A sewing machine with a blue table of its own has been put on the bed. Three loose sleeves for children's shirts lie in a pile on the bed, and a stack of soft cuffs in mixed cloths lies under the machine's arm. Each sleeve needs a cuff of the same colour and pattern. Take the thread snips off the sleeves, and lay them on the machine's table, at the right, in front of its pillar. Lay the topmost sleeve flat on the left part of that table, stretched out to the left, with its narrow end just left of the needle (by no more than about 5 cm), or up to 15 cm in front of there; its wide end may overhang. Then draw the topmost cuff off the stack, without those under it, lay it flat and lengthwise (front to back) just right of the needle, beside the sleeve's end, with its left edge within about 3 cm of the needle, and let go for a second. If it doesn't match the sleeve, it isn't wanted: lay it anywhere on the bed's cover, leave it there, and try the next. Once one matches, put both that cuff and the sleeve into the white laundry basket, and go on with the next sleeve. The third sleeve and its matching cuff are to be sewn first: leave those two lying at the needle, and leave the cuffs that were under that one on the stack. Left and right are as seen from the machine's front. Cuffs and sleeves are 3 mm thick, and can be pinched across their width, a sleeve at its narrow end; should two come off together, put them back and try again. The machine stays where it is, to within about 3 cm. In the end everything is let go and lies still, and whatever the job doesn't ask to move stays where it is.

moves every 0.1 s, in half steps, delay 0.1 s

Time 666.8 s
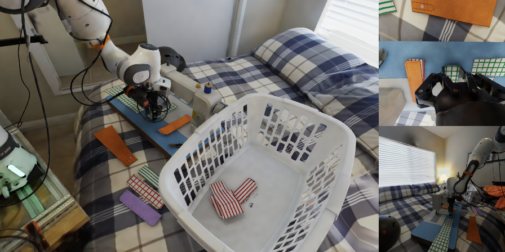C544 R455665435491600500428494569047e404515377

R500510496494502496490
R502506495494502496520
R504504494496500495520
R504504494496500495519
R503504497497500497509
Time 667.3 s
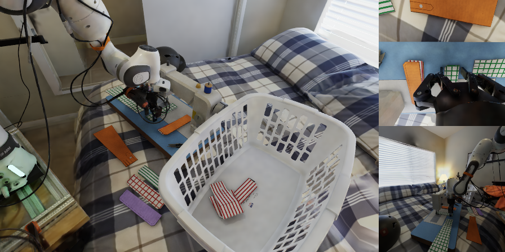C544 R454667435491600499428494570061e405516378

hold
hold
hold
hold
hold
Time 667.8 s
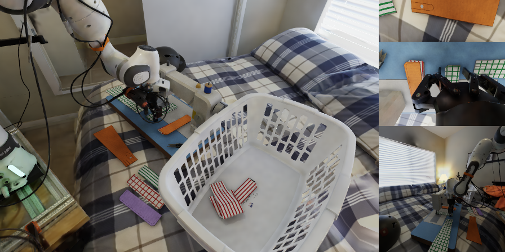C544 R454667434492600498428496570066e404516379

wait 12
R500500500500500500470
R500500500500500500470
R500500500500500500474
R500500500500500500484
R500500500500500500489
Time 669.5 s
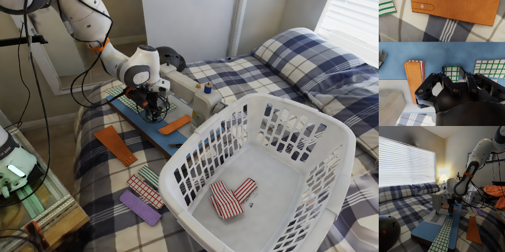C544 R455667434492600498428496570047e404516379

R500500500500500500489
R500500500500500500489
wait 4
R498468494
R495436487499502498490
R497390475499506498490
R495352461499508498490
R494328447499512498490
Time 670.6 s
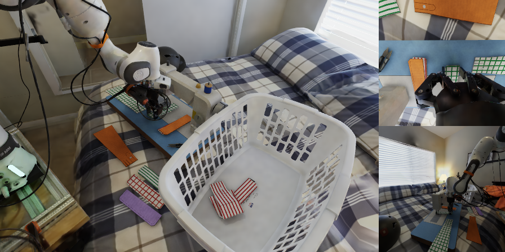C544 R457661435494600498429497570047e402513377

R485364452499508498490
R481366447499508498490
R484368444500510500490
R493358438501510502490
R506346429500510500490
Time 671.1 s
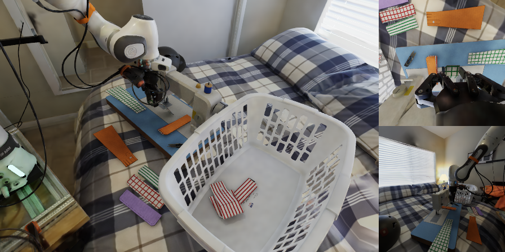C544 R461637428498600499434500575047e389500369

R513344424502508499490
R519350419502506499490
R527360416
R538370412
R549380412
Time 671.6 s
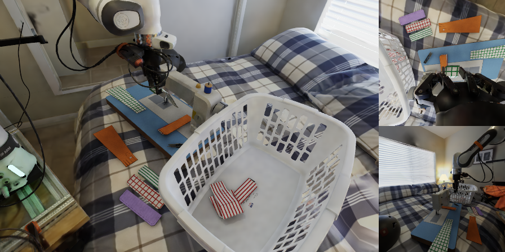C544 R469611414501600498438502578047e376492362

R559392410504500505490
R565400409506500504490
R559418422507502506490
R551430434505502507490
R545442445505504507490
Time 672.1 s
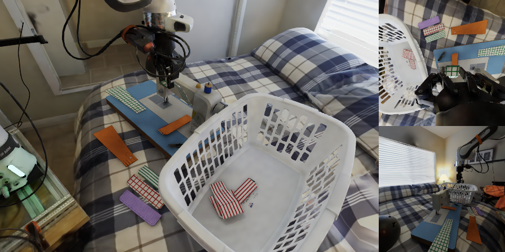C544 R483592395502600497440503580047e373491358

R532460468505502507490
R537466468507504506490
R542468464507508506490
R550464454507510506490
R541470462507508506490
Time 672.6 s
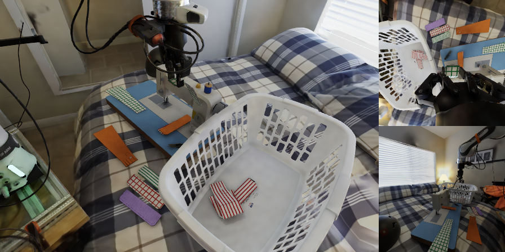C544 R491584385502600497444503583047e376491356

R545474461507510506490
R548478459507514506490
R556480452507516506490
R544484465507514506490
R548498464507514506490
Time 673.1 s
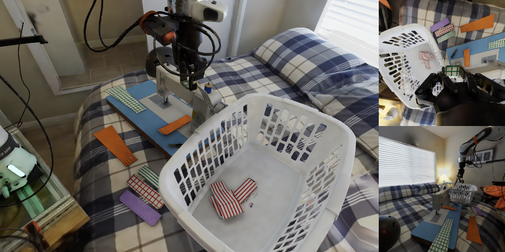C544 R501579373502600497451503587047e382494355

R552510462507514506490
R558518455507516506490
R547516466507512506490
R546526469506508504490
R546536471508504503490
